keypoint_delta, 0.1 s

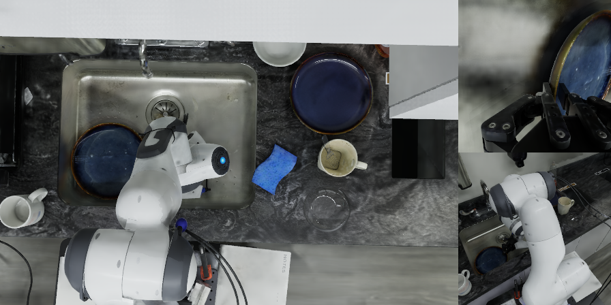R -241 1487 41, -65 76 2, -76 -65 2, 17. Camera 1509, 0 100 4, 100 0 0

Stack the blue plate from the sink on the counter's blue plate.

R504498501484487500510508499
